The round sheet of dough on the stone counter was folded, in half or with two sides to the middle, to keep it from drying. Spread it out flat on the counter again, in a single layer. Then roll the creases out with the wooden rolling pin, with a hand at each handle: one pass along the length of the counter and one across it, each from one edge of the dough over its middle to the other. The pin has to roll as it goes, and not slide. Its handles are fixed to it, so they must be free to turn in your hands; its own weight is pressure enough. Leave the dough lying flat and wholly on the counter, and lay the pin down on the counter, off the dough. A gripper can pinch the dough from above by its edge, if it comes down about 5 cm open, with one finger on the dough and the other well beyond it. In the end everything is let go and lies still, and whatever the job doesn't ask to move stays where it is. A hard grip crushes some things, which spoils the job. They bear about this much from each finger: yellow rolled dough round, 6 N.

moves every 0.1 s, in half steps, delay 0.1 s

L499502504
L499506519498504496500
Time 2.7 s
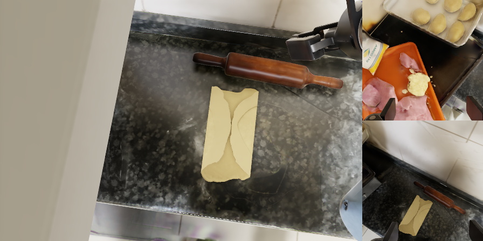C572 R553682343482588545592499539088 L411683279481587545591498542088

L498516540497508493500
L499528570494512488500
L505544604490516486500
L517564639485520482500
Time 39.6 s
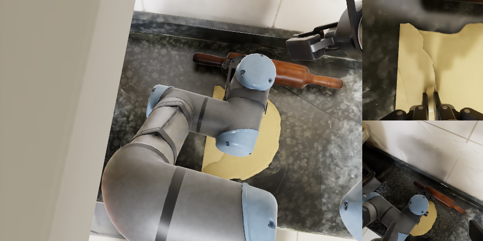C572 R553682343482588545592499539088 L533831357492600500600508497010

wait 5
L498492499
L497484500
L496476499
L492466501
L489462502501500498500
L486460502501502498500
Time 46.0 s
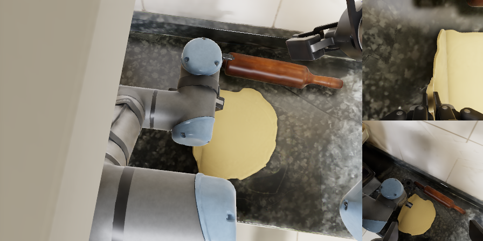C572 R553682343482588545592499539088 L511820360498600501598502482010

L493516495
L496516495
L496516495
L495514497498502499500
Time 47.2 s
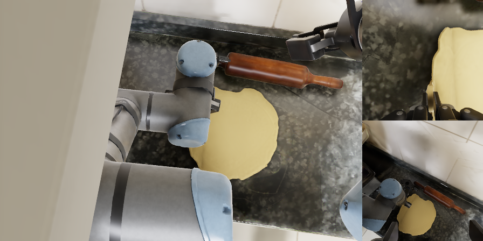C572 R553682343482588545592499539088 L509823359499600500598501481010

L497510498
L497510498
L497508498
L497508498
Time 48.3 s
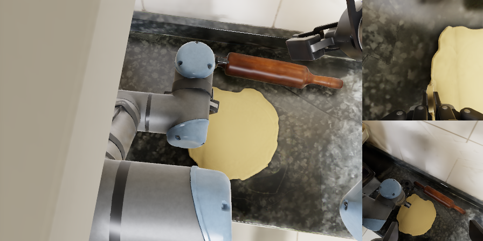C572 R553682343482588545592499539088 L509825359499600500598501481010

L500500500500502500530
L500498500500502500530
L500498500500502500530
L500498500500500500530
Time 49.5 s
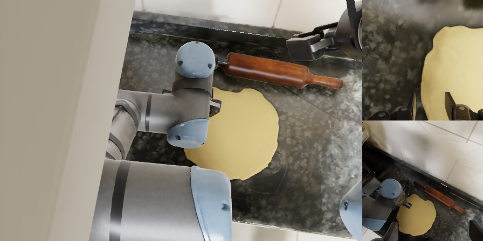C572 R553682343482588545592499539088 L509824359499600500598501481040

hold
L499488502
L497476500
L498466499
L498466499
L506466492500500500520
L512470486500500500520
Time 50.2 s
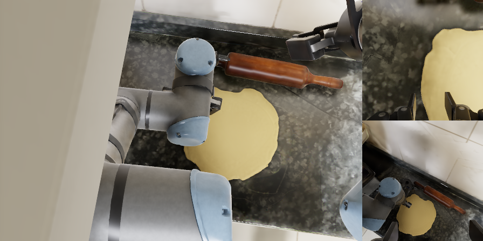C572 R553682343482588545592499539088 L509821359499600500598501481040

L518470481500498500520
L524470476500498500520
L526470474500498500508
L527470472
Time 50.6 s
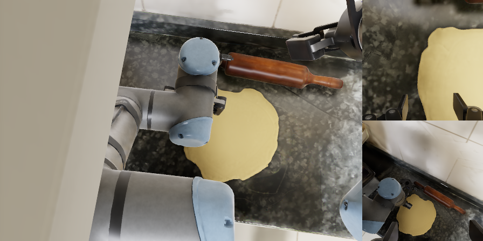C572 R553682343482588545592499539088 L511817357499600500598501481060

L526472474
L526472474498498499500
L526472474
L526470474
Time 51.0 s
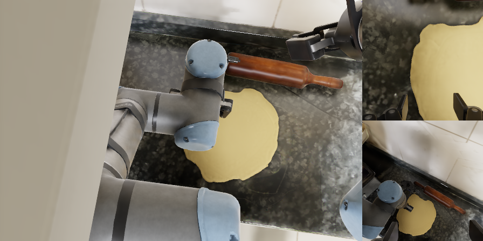C572 R553682343482588545592499539088 L515813354499600500598501482061

L527470472500496500500
L528470474
L528470474
L526472474
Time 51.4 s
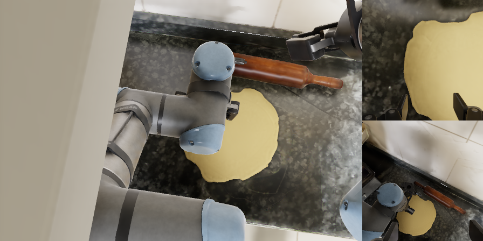C572 R553682343482588545592499539088 L517809352499600500599501483061

L526472474498498499500
L526472474
L526470474
L527470472498498499500
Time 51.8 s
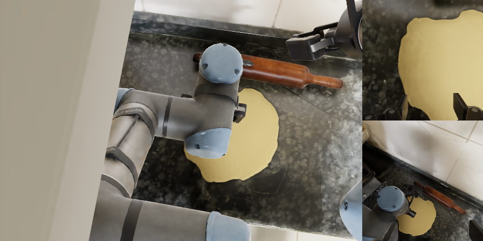C572 R553682343482588545592499539088 L521805349499600500599501484061

L527470472
L527470472500496500500
L526472474
L526472474
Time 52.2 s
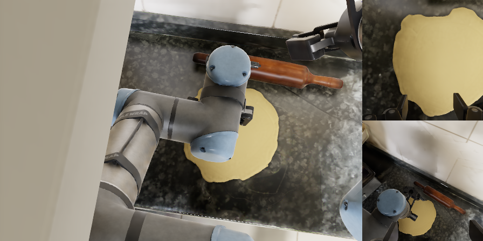C572 R553682343482588545592499539088 L524802346500600500599500485061

L526472474
L526470474
L526470474500498500500
L526470474
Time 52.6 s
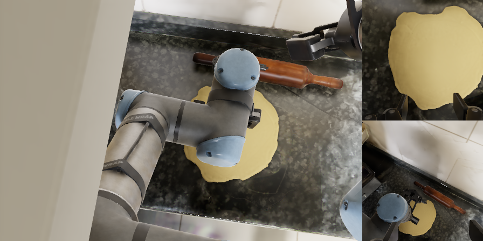C572 R553682343482588545592499539088 L528798343500600500599500486061

L527470472
L526472474498498499500
L518480481
L512488486
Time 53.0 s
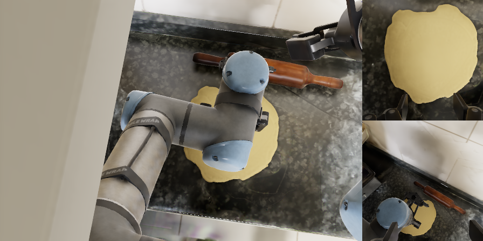C572 R553682343482588545592499539088 L531794341500600500599500486061

L506494492
L503498495
hold
hold
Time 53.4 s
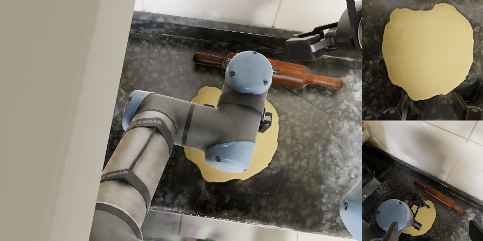C572 R553682343482588545592499539088 L532793339500600500599500487061

hold
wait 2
R503512502498498499472 L497502505502504501500
R508522506500496497472 L496504509503508502500
R511534508498494496472 L495504514503512502500
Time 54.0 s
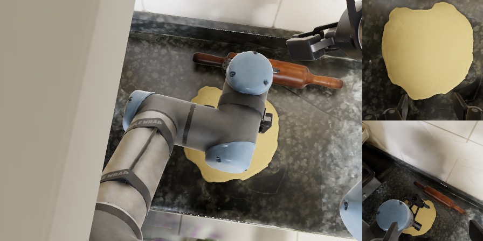C572 R553683343482588544592499539088 L532793339500600500599500486061

R512540511498492496490 L493506517503514502500
R514544512498490496486 L495506518503516502500
R514546512498490496500 L493506520505516503500
R515544510498490496500 L492506521505516503500
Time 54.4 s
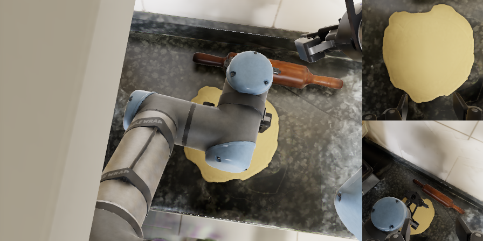C572 R555687344482588543591498542060 L531794341499600501598501481061

R515546510497490493500 L492506521505516503500
R516546512497490493500 L492506521505516503500
R516546512497490493500 L492506521503516502500
R516546512496490495500 L492506521503518502500
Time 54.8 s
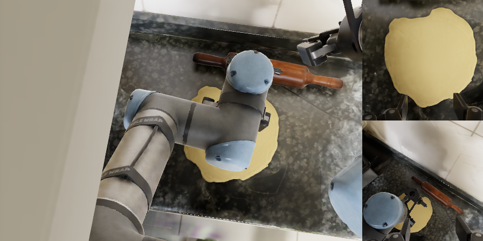C572 R557693345482589541588496546060 L530794343498600503596503474061

R516546512498490496500 L492506521503518502500
R516546512498490496500 L492506521505518503500
R514546512498492496500 L492506521505516503500
R514546512499492494500 L492506521505516503500
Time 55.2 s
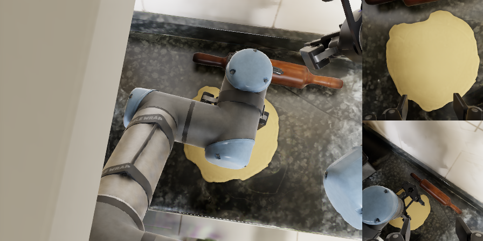C572 R558697347482590540587495550060 L530795345497600504595504468061

R514546512497492493500 L492506521503516502500
R515546510497490493500 L492508521503516502500
R516546512496490495500 L492508521503518502500
R516546512498490496500 L492508521505518503500
